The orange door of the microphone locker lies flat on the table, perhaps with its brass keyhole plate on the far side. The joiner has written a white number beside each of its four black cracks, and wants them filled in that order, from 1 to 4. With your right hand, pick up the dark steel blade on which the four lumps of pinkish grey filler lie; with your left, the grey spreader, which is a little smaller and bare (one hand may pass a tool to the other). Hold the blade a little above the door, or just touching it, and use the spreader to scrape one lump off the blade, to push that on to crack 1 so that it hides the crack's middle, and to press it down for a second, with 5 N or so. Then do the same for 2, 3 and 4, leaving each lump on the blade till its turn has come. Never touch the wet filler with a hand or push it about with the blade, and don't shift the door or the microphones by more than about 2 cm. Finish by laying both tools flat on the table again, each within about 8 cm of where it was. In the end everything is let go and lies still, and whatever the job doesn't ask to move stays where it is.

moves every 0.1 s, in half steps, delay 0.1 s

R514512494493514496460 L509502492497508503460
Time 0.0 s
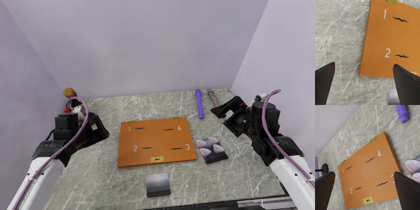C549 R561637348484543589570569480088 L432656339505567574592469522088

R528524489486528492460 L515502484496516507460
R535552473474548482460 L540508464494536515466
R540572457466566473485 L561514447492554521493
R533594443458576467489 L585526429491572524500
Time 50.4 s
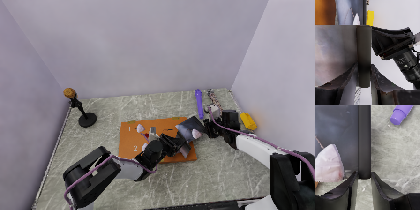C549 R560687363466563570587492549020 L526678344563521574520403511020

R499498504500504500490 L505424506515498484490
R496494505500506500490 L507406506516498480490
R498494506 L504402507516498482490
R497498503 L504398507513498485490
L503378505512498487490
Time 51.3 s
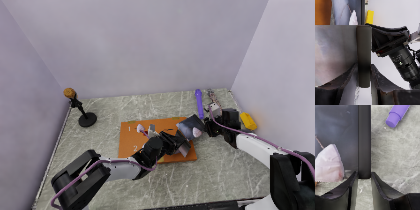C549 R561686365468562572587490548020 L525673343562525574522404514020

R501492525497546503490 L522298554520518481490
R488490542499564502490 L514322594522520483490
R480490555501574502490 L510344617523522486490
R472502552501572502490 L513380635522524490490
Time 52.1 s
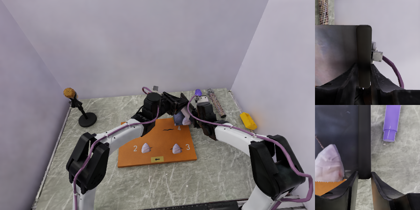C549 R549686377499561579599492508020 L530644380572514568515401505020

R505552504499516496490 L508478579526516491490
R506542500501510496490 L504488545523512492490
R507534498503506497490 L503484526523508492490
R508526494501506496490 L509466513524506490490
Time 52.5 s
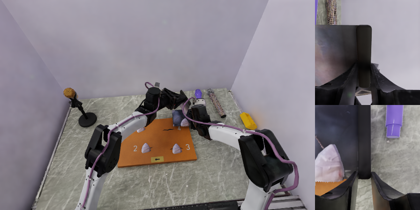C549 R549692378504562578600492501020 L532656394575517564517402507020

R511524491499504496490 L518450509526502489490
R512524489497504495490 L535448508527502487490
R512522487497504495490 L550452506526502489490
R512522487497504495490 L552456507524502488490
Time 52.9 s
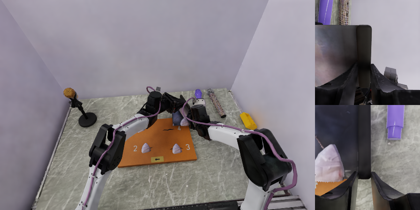C549 R548692379504562579600492501020 L533665395575520563518402510020

R512522487497504495490 L552456501524504488490
R510520488497504495490 L537446500524504488490
R507514492 L525438507524502488490
R503506497 L515420513527500487490
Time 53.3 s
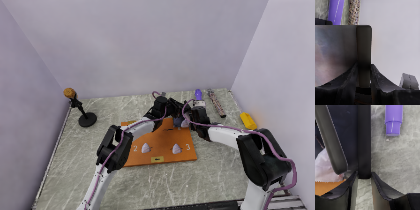C549 R549694378505562578600491500020 L539674393576524561521403512020

L512406516527500485490
R499496502 L508402515530500484490
R499496502 L508402515529500486490
L509404513527500485490
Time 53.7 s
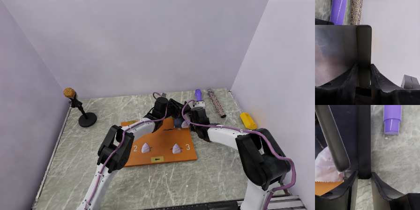C549 R550695377507562578599490499020 L539676393575524561521403512020

L509406513527500485490
L507410510527500487490
L506426508522500488490
L503448503515500492490
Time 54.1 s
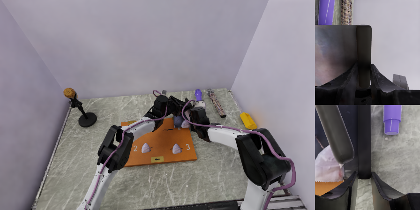C549 R550695378507562578599490499020 L540669395576517563517402506020

L502462501510500495490
L501474498
L501480498
L501484498
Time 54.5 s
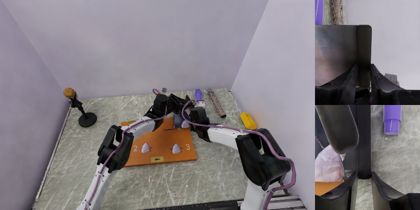C549 R550695378507562578599490499020 L541666395576512563515401501020

L501486498
L499486498
L499486498
L499486498
L501490498
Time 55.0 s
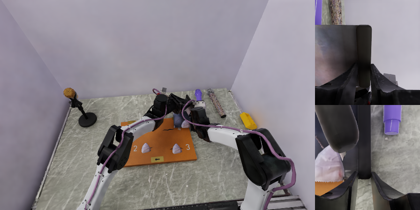C549 R550695378507562578599490499020 L540665395576512563515401501020

hold
L501506498
L501510498
L501510498
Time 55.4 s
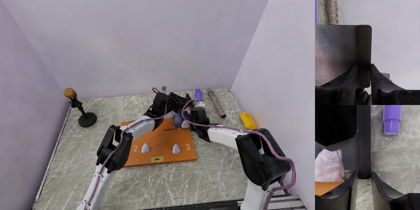C549 R550695378507562578599490499020 L540663395576510564514401499020

L501510498
L500510500
L500510500
R498500499 L500520500493500502490
R498502499 L500530500491500502490
R498506499 L500546500487498502490
R498508499 L502560501483498501490
R498508499 L502572501481498501490
R498506499 L502584501481498501490
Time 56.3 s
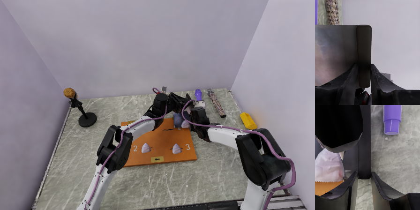C549 R550695378507562578599490499020 L541663395576511564514401500020

R498508499 L502596501482498503490
R500508500 L502608501484500506490
R498506499 L500622500481500507490
R498506499 L499630498481500509490
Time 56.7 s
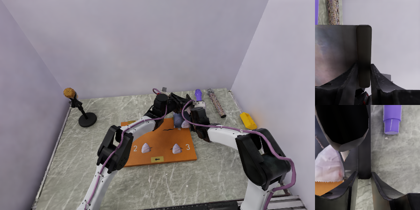C549 R550695377507562578599490499020 L541665395576512564514401502020

R498504501 L497624497481500509490
L495614494481500509490
L494600492483500508490
L491594489485502508490
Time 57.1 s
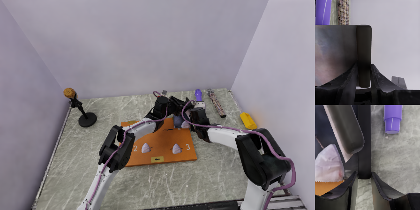C549 R550696377507562578599490499020 L541671395576515563515401505020

L482592482486506506490
L474582476488510505490
L463570468493516504490
L455548462497522503490
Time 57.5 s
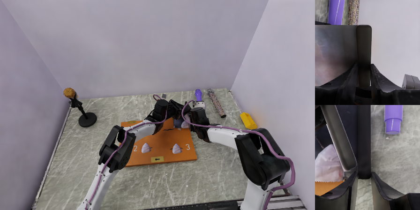C549 R550696377507562578600491499020 L540677393577519562517402508020

L441544458496528505490
L433544458496530507490
L431542457496530505490
R506498502 L436540448496534505490
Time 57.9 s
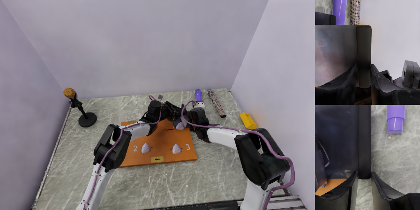C549 R549696377506562578600491499020 L534677390581518556517402506020

R506498500 L438538447496534505490
R508498500 L435536450499534504490
R506498500 L436534454499530504490
R506498500 L437532459499528502490
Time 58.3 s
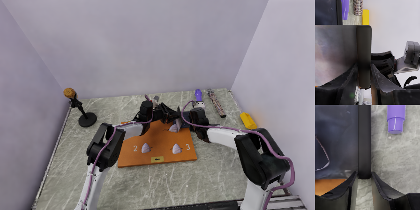C549 R549696377506562578600491499020 L525678384588518544519402502020

L449528468498522501490
L459526476498518501490
L472520481498512501490
L479514486498508499490
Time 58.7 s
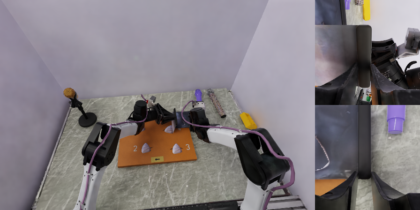C549 R549696377506562578600491500020 L519678381591517537518402499020

L482506489498506499490
L484496491499504498490
L485488494
L487484496
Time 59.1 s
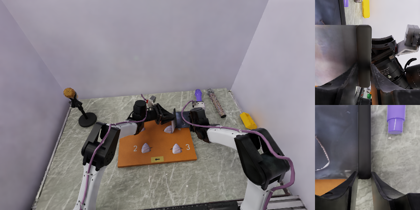C549 R549696377506562578600491500020 L519678381592516535518402498020

L486484490496500501490
L487486482494500505490
L484496462491500510490
L483508443487502515490
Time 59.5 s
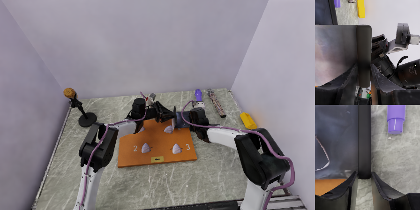C549 R549696377506562578600491500020 L519672380592514536517402495020

R507498498 L488526442487502515490
R513496498499498498490 L489538451488502513490
R526490495 L496560465488502511490
R540484493496498499490 L497576476487502509490
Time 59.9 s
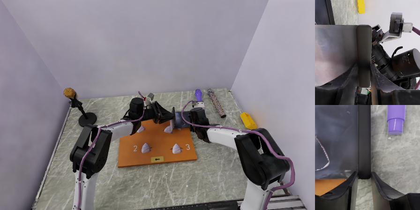C549 R549696377506562578600490500020 L517668374592518536521402495020

R544470492 L494580484485502508490
R540460491 L492582485483500508490
R520452495500500506490 L490600485476500512490
R503448503505498510490 L487618480468498516490
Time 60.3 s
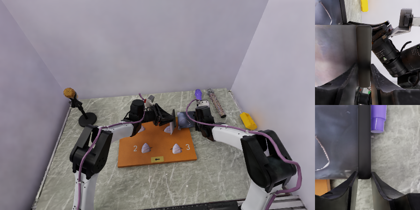C549 R557693376510564576599486499020 L517671373591520536523403496020

R493456508507498512490 L485624479468498516490
R492464514509498513490 L484632475466498517490
R491468516509498513490 L486622475468500516490
R489468518509498513490 L490606478473500513490
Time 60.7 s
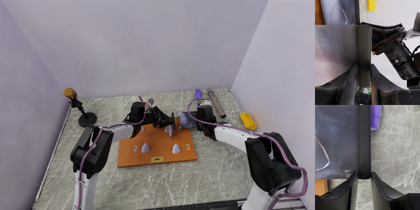C549 R558691375510565575599485500020 L516675372590524536525403501020

R489466518509500513490 L490588483478502510490
R489466518511500514490 L490584483479502508490
R489466518511500514490 L491584481479502508490
R491470518509500511490 L490584483479502508490
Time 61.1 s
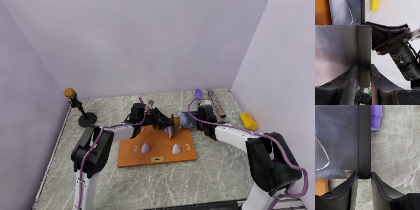C549 R558691375509565576599486501020 L516678372590526536527404504020

R492478514508502509490 L492582483479502508490
R493490510505502506490 L490580483479500508490
R497500503 L490576483478500510490
L490574485478498512490
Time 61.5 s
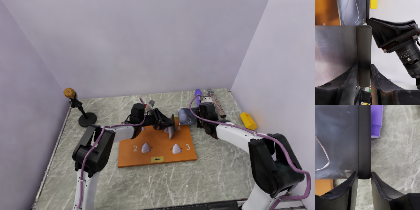C549 R557687377507563578599490500020 L516678371591524534525403501020

L488576484476498512490
L488576484476498512490
L488576484476498512490
R500504500 L488576484476498512490
